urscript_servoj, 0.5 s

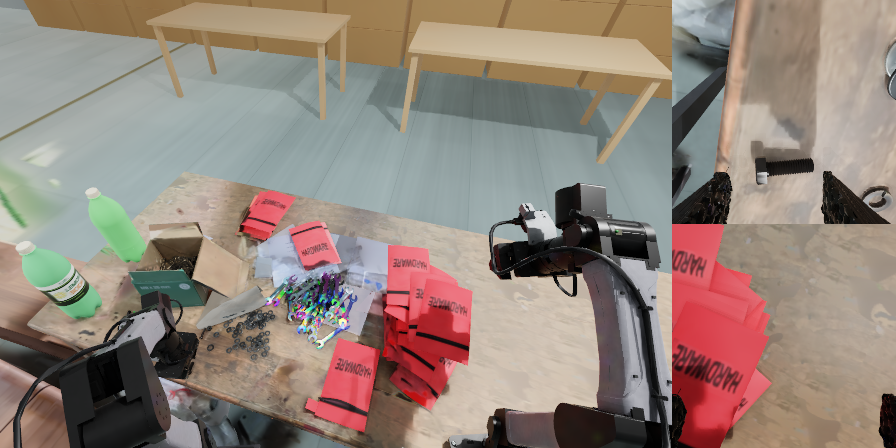R joints -13 76 99 -84 -7 -12, 274 -347 323, 50 2 -87, 2 -100 -1, 94. L joints 24 85 44 -46 0 -59, 212 406 29, 4 2 -100, 99 -13 4, 46. Camera -123 46 867, 70 -3 -71, -5 -100 0
servoj([-0.2222, 1.3264, 1.7286, -1.4658, -0.1260, -0.2050]) # right
rq_move(0) # right
servoj([0.4211, 1.4864, 0.7617, -0.7945, -0.0058, -1.0266]) # left
rq_move(130) # left

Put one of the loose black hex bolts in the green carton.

servoj([0.3997, 1.5208, 0.7697, -0.7774, -0.0072, -1.0685]) # left
rq_move(127) # left
